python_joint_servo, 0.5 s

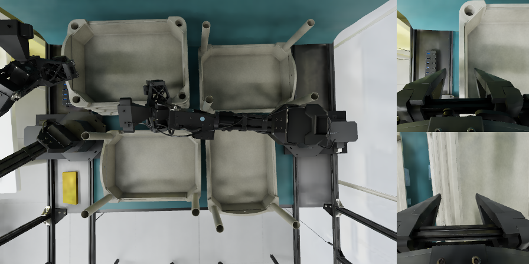R joints -4 34 -38 -20 64 -5, 106 148 214, 35 50 -79, 92 -2 39, 57. L joints 48 -45 35 24 76 -46, 209 385 273, 55 2 -83, 3 -100 0, 49. Camera -14 5 857, 3 -3 -100, -2 -100 3
right.servo_j([-0.068, 0.591, -0.657, -0.355, 1.117, -0.085])
right.gripper.move(0.057)
left.servo_j([0.835, -0.779, 0.608, 0.412, 1.328, -0.802])
left.gripper.move(0.049)

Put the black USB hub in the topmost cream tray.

right.servo_j([-0.013, 0.445, -0.635, -0.358, 1.251, -0.082])
right.gripper.move(0.058)
left.servo_j([1.388, -0.725, 0.484, 0.248, 1.387, -0.480])
left.gripper.move(0.066)
